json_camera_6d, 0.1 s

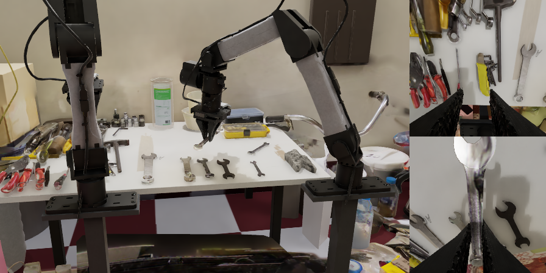R 10 2 1194, -8 92 39, 90 24 -37, 16. L -328 -64 1108, -2 87 50, 99 -4 12, 39. Camera 456, 0 -95 -32
{"right": {"position": [0.010, 0.002, 1.194], "rotation": [0.434, -0.326, 0.840, 0.898, 0.235, -0.373], "gripper": 0.016}, "left": {"position": [-0.328, -0.064, 1.108], "rotation": [-0.124, -0.497, 0.859, 0.992, -0.042, 0.119], "gripper": 0.039}}

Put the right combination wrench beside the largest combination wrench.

{"right": {"position": [-0.023, 0.020, 1.178], "rotation": [0.263, -0.333, 0.905, 0.963, 0.151, -0.224], "gripper": 0.002}, "left": {"position": [-0.328, -0.064, 1.108], "rotation": [-0.124, -0.497, 0.859, 0.992, -0.042, 0.119], "gripper": 0.040}}
